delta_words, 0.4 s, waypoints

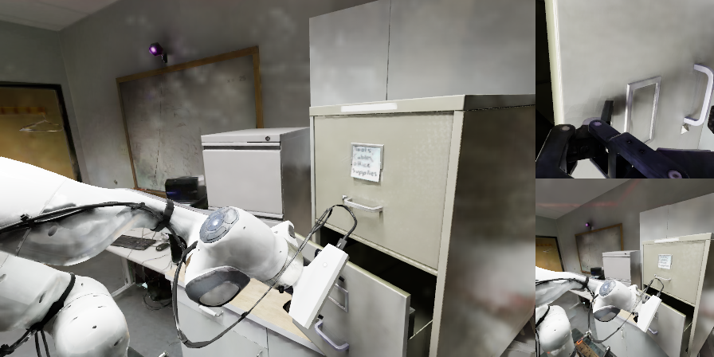R 118 401 518, 60 70 39, -59 71 -39, 87. Camera 756, -1 23 97, 100 5 0

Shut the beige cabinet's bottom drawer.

R right 61 down 2 away 43 tipaway 2 cw 11 tipright 5 open 1
